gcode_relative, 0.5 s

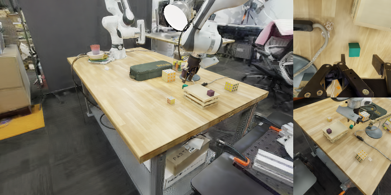R 624 -166 65, 25 3 -97, -8 100 1, 56. Camera 16 563 460, 72 -50 -49, -58 -82 -1

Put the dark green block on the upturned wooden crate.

G91 G1 X3.7 Y-0.4 Z-6.5 A0.0 B-0.4 C-0.1 S56.2
